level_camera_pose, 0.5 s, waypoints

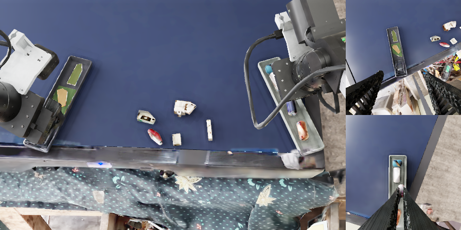R 171 781 511, -10 90 42, 96 -2 27, 10. L -252 719 434, 23 88 42, 85 3 -53, 87. Camera 940, -4 87 50, 100 5 0
R543695378490590542596498527010 L437680358523588542585503447087

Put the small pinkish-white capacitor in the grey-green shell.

R542692378486589543596500529006 L438676358519584551594499466094
